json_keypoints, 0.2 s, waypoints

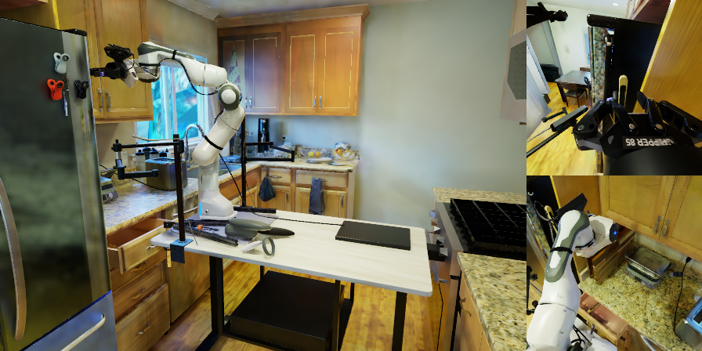R 295 423 704, 1 98 -18, 100 1 10, 46. Camera -934 1558 578, 36 -91 -20, -93 -37 0
{"arm": {"points": [293.1, 305.3, 725.7, 261.9, 423.1, 700.9, 327.4, 423.5, 707.4]}}

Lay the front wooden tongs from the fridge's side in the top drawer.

{"arm": {"points": [294.6, 307.7, 727.5, 263.0, 425.6, 703.4, 328.7, 426.0, 709.1]}}
